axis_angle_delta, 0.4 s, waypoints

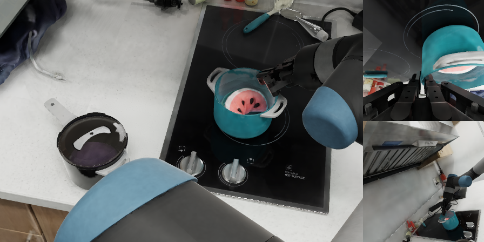R 797 169 80, 20 67 -71, -96 29 0, 5. Camera 148 -3 777, 54 29 -79, 48 -88 0

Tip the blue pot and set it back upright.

position: -0.1 -0.2 1.3; rotation: -0.85 -0.05 -0.52 0.2; gripper: 0.0
